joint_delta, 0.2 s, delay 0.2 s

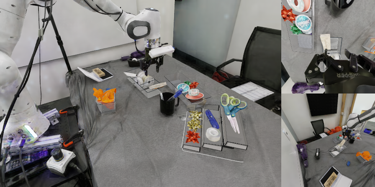R joints 21 35 -21 -99 19 130 -102, 666 32 155, 0 4 -100, -100 -1 0, 70. Camera 246 -732 618, 33 75 -57, 89 -44 -7

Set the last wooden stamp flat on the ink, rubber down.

R479546496567489479491501
